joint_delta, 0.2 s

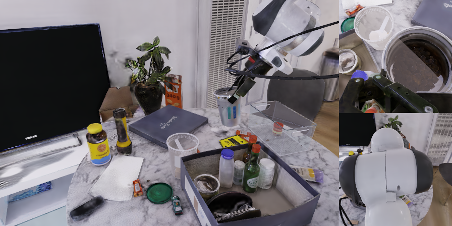R joints -9 12 -1 -122 55 151 93, 650 -66 276, 46 32 -83, 54 -84 -3, 87. Camera 261 595 596, 65 -61 -45, -70 -72 -3

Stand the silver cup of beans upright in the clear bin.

R420505478518536378327501
